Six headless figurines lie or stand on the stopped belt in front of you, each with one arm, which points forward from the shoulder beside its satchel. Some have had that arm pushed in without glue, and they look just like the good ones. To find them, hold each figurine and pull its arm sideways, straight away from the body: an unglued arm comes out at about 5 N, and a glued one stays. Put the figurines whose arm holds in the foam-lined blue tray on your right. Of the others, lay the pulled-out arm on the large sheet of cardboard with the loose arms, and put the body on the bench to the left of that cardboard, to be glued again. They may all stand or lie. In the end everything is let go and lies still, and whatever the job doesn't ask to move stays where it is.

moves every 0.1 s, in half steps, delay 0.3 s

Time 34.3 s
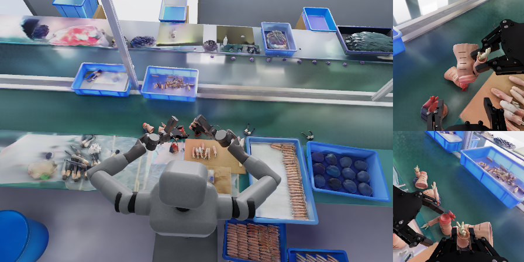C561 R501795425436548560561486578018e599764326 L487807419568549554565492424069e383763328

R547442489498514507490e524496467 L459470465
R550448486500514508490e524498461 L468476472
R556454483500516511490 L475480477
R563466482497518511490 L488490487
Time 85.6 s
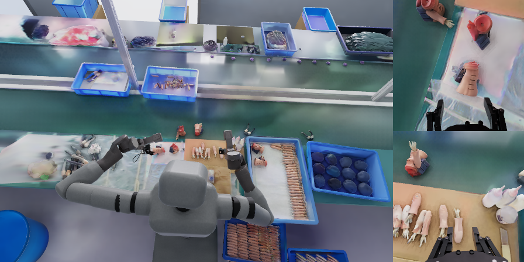C561 R550811391494579561599500511032e592787287 L436812392529589535534524409069e365743307

R506498500 L500482503
L500482503
Re532472511 L500482503
Re535470511 L500488503
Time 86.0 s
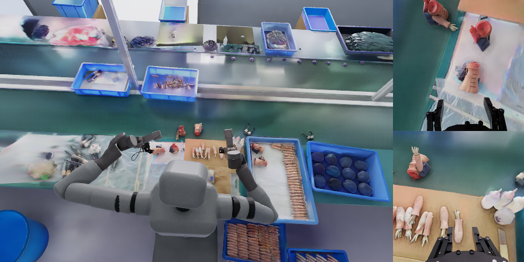C561 R550808391493579561599500511032e596784290 L436807392529589535534525409069e365741306

L499492501
L500496500
L501496501
L501496501
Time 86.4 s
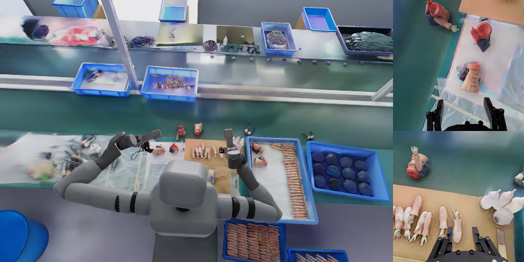C561 R551808391494579562599499511032e600781291 L436805392529589535534525409069e365740306

L500496503
hold
hold
hold
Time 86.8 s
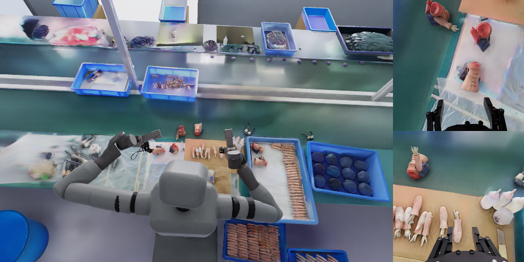C561 R551808391494579562599499511032e600781291 L435805392529589535534525409069e365740306

hold
R481502509501498504538
R464504517503498506538
R448506524505498509526e496500534
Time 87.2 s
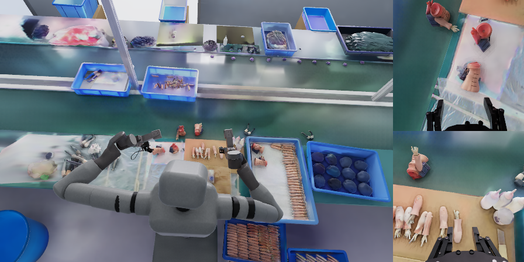C561 R551808391494579562599500511032e600781291 L435804393529589535534525409069e365740306

R440506529507496510508e497496538
R441508531507496507500
R437508532508496509500
R433508530507496510500
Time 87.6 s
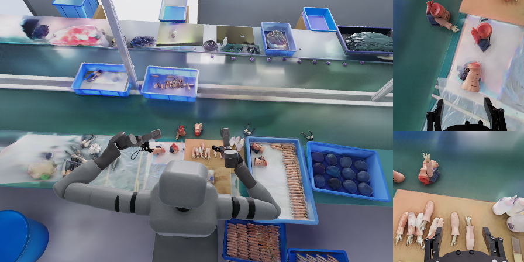C561 R542809395488576564599505513068e599782295 L435804393529589535534525409069e365740306

R437508529505496509500
R435506530507496510500e475510532
R435508530507496510500e474510530
R437508529505496509500
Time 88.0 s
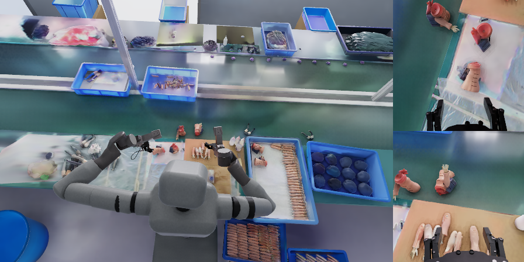C561 R529810401482572567598510516069e594785301 L435804393529589535534525409069e365740306

R435508530507496510500
R435508530507496510500
R437510529505496509500
R437508529507496510500
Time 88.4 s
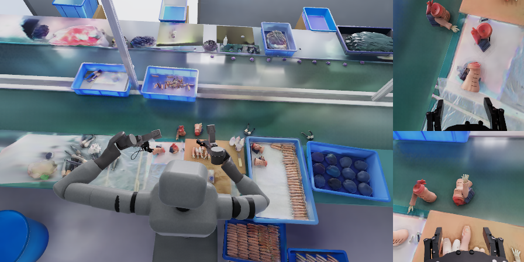C561 R516811407475566570597516520069e588787306 L435804393529589535534525409069e365740306

R437508529507496510500
R441510528505498509500
R448506524504498507500
R460506518504498504500
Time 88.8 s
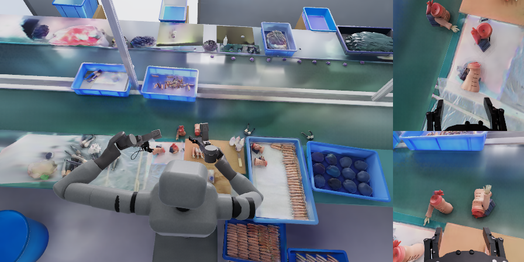C561 R503812413468561573595522523069e581789311 L435804393529589535534525409069e365740306

R468504516504498504500
R473506512
R480504511503498503500e477508502
R483502508e480506499
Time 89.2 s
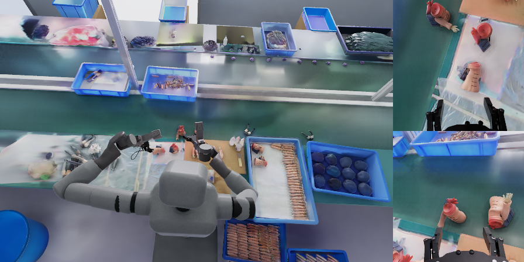C561 R494813417463556574593526526069e575790314 L435804393529589535534525409069e365740306

R491506505
R490504507500500503500
R488502508
R490504507
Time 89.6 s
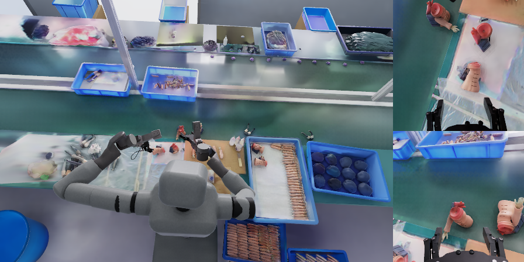C561 R489813419461554575592528528069e572791315 L435804393529589535534525409069e365740306

R487502507501500501500
R493502504
hold
hold
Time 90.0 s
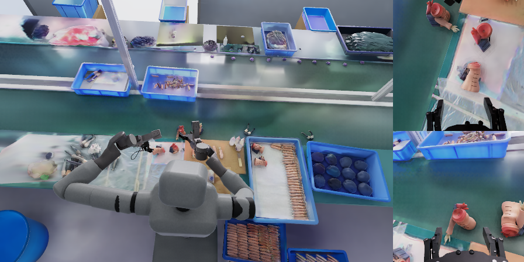C561 R487814420460553575592529528069e571791316 L435804393529589535534525409069e365740306

hold
R494516517 L511500503497494491500
R485528531 L524502508493488484500
R479536539 L532506511491482481500
R476534542 L539506513489478477500
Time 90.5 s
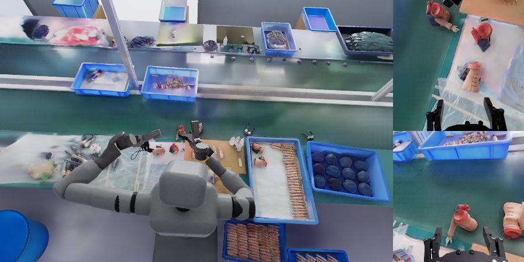C561 R486814421460553575591529528069e570791317 L436804393530589535535524409069e365741306

R479530539 L542504513490478474500
R483524535 L539506513488478476500
R486516526 L539506513488478476500
R491512520 L542506513488478476500
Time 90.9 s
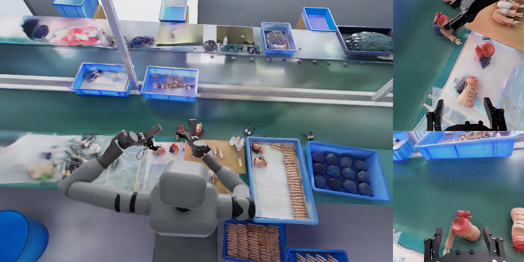C561 R482821428460553575591529528069e565790321 L443804395539585535549513414069e367746309

R494506511500500500460 L542508513488478476500
R498502504500500500460 L542508513488478476500e515532508
R500500500500500500460 L541508511488478476500e514526506
R500500500500500500461 L539506513489480477500
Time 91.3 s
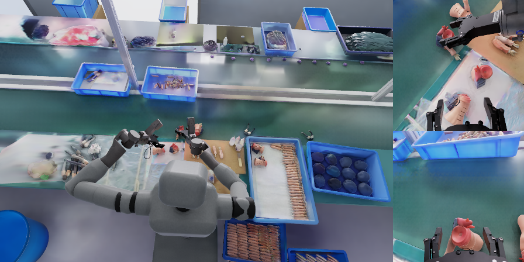C561 R480824433460553575591529528063e561789325 L451804398548580535563496423069e370753312

R500500500500500500464 L542506513490480474469
R499500499500500500464 L542506513490478474469
R499500499500500500464 L541508511488478476479
L542506510487478474495e517526503
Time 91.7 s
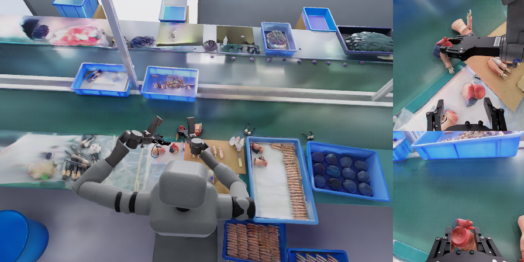C561 R480824434460553575591529528037e561789325 L460805401557574537572478434064e374760313

R500482494 L542506513488478473500e517522503
R499464490 L541510511489480477500
R516450488497496506490 L544510509488480476500
R533448488494492511490 L542506510487478474500
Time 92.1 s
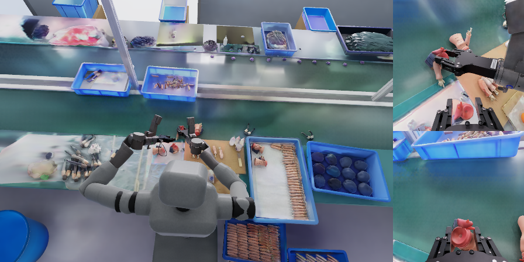C561 R480824433460553575591529528037e561789325 L469805405564565542576459449039e378768313

R555458495491490517490 L542508513488478476500
R560470496489488521490 L542508513489480477500
R548484502493494512490 L530508505492488486500
R540488501495496510490 L525510506493492490500
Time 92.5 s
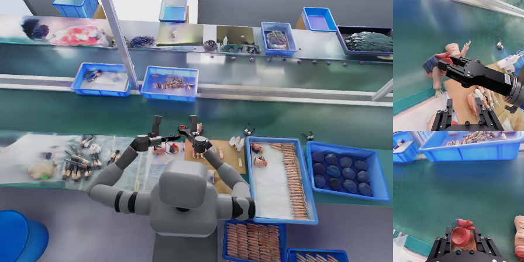C561 R483815430453554571588535531036e566788324 L477805408567557548574442465039e383774313

R531486495495492513490 L527512511495490489500
R541490500494494511490 L529512508495492489500
R531492501494496508490 L524514505495494491500
R525492501496496507490 L517512506496496496500
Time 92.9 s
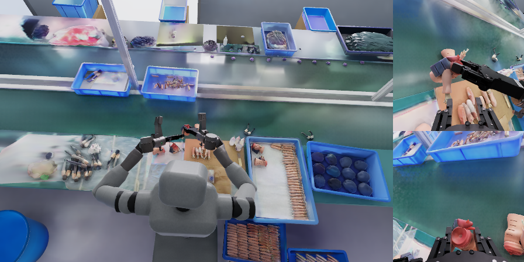C561 R491812429443552564582546535036e575786322 L483806411569551552570433474039e389780313

R521492502497496506490 L514514503
R521494505497498503490 L511512503
R517494503496498504490 L511508506
R517492503497498506490 L511508506
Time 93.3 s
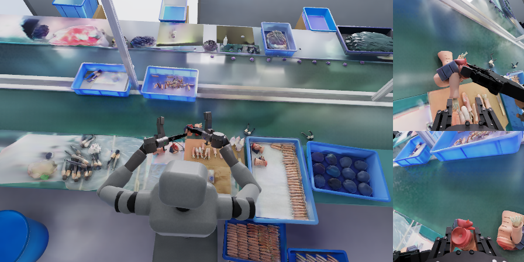C561 R496810428438550560577553536036e579785321 L487808412569549553567429479039e393783314

R518492502498498504490 L511508506
R514496500 L508506503
R508496503 L506502500
R503496503 L501502499
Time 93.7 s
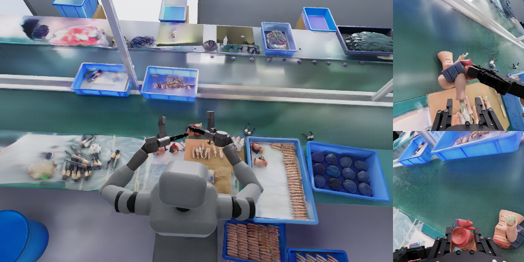C561 R499810428435550557575556536036e581784321 L489810414569549553567429479039e394784315

R503496503
R503498503
hold
hold
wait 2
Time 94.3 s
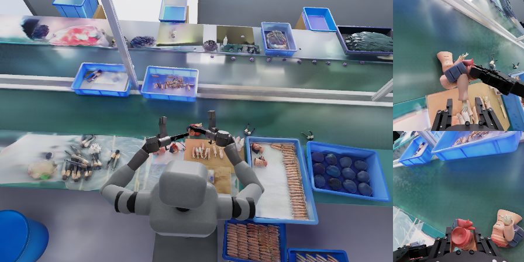C561 R500809429435550557574556536036e582783321 L490810414569549553567429479039e396784316

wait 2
L512510507501500507500
L525518515501498513500
L533514518501500513500
L531510518501500510500
L522508515501500510500
L520506509500500508500
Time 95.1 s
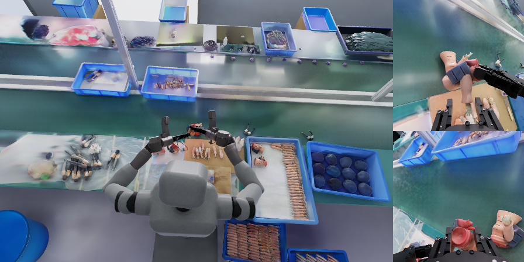C561 R500809429435550557574556536036e582783321 L492813416565553554571433480039e398785318

L511502506501500504461
L506498503501500501461
L501498501500500500474
L501498501500500500480
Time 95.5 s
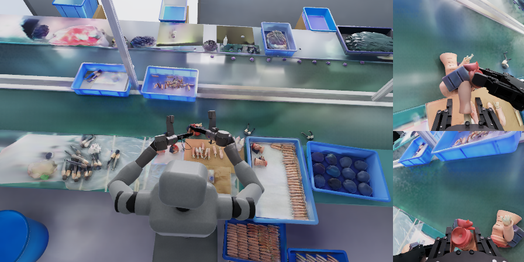C561 R500809429435550557574556536036e582783321 L496815418562557554576438480032e403786322

L501498501500500500480
L501496501500500500480
L496494501
L492490500
L487486501
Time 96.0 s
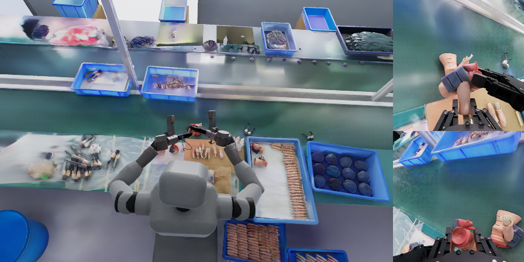C561 R500809429435550557574556536036e582783321 L497815418561557554576438480020e404786323

L484484501
R506504500 L483484502
R508508500 L481482504
R511510503 L486486505
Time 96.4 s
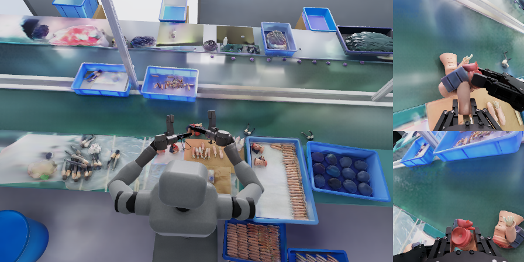C561 R499808429434549557573557537036e582783321 L495814418562558554576438480020e403785323

R515514505 L487490507
R515516505 L490492507
R517516506 L490492507
R517516506 L491492508
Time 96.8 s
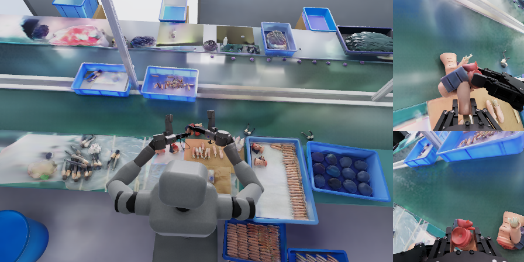C561 R498807428432548556572558538036e582783321 L494813417562558553575438479020e402785322

R517516506 L491492508
R517516506 L491492508
R517516506 L491492508
R517516506 L491492508
R518516505 L491492508
R518516505 L491492508
R517516506 L491492508
R517516506 L491492508
R518516505 L498498507
R518516505 L504504507
R515516505 L510508507
R511514503 L513510505
R507508502 L508506503500500500526
L503500503501500499526
R497498500 L500496503501500499522
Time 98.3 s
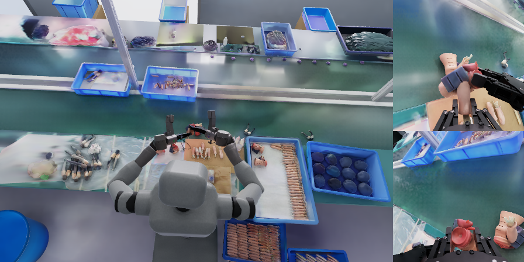C561 R499808429434549557574557537036e582783321 L496814418562558554576438480020e403785322

R492492497 L499500501500500500505
R492492497
R493494498
R496496498
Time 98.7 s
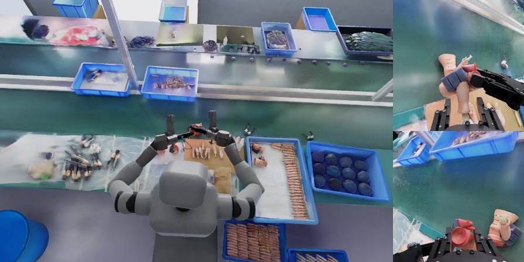C561 R501810429435550557575556536036e583783321 L496814418562557554575438479045e403786323

hold
hold
L485486487
L470472474
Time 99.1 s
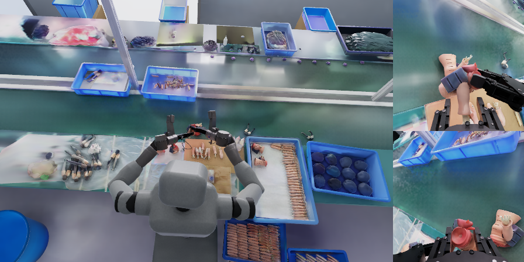C561 R500809429435550557574556536036e582783321 L496814418562557554575438479045e403786322

R514498509 L459462465
R528496518 L457462460
R548480507500500497490 L455460460
R554464490502498496490 L455460460
R554454479503496494490 L457462463
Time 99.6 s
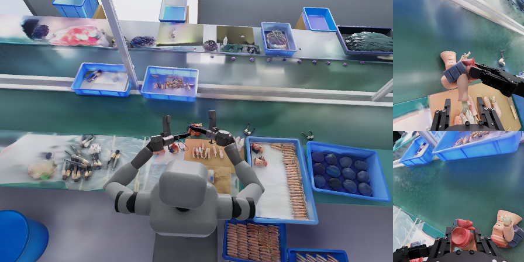C561 R501809429434549557574557537036e583783321 L490809413562557554575437480045e397784319

R550458472502494493490 L462466465e469488466
R551458469502496493490 L470474471e478490471
R552460468503498494490 L477480478
R555466465503500494490 L486490488
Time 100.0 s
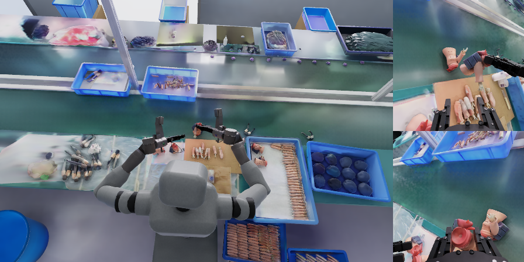C561 R511802427434551555574554539036e590779319 L482801406562557554575437480045e389780313

R558472465502500493490 L496498496
R559478464502502493490 L500502497
R561480462502504493490 L502502496
R561486460500506492490
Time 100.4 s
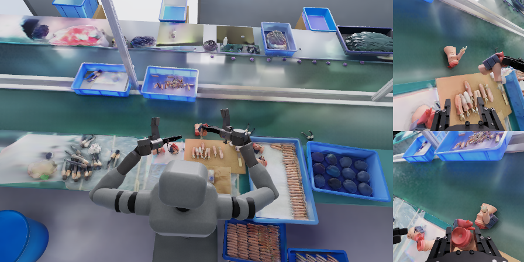C561 R521794420435552555575551541036e599775313 L478797402562557554575438479045e385779309

R562488461500506492490
R561492460502506493490e550448442
R564494460503508492490e552440438
R564500457502508490490
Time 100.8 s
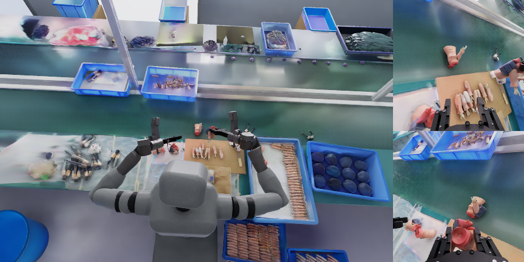C561 R532789412438555557579548540036e607769304 L478797402562557554575438479045e385779309

R562500455500508492490
R564502457500508492490
R564506457500508492490
R562512453499508490490
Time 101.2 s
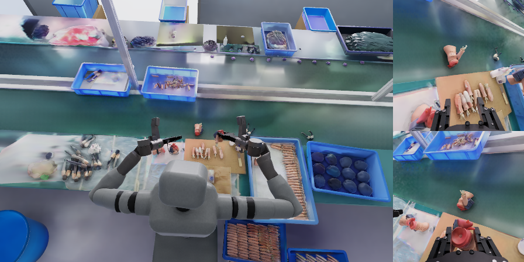C561 R544787404444556561582543536036e616758292 L478797402562557554575438479045e385779309

R560516450497508491490
R562512450497512494490
R564504457502514496490
R561500460503512494490
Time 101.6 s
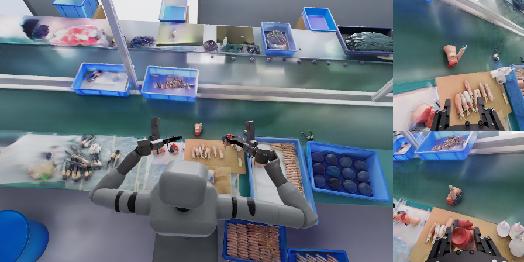C561 R556785397450558565587538533036e620747280 L478797402562557554575438479045e385779309

R561502460502512496490
R561502460502512496490
R562506458503512494490
R562508458502514493490
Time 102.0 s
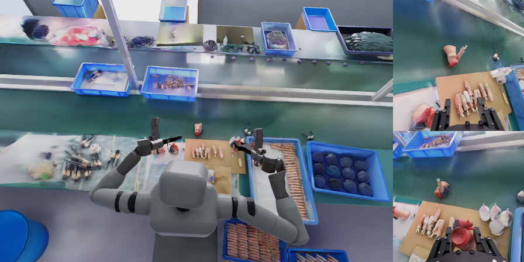C561 R569786388458559569591533526036e613757264 L478797402562557554575438479045e385779309

R564512457500514494490e469488438
R561512457500514494490e469482441
R564518457500516492490
R559520458502516493490
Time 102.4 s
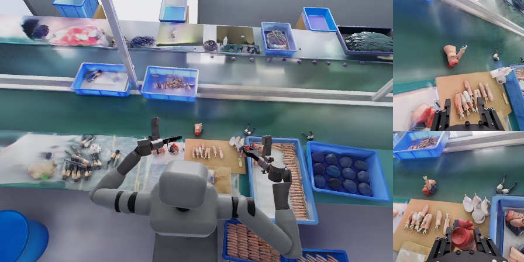C561 R581787380466559573594529519036e605760252 L478797402562557554575438479045e385779309

R559524458502516496490
R558530459500518494490
R559536461500520494490
R554540464500522494490
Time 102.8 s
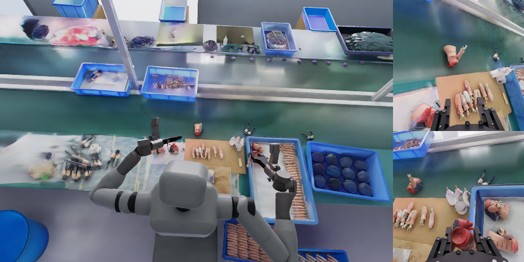C561 R593789372477559577596525510036e598758241 L478797402562557554575438479045e385779309

R551546463499522496490
R545552466500520497490
R542552469500518497490
R526538478499512499490
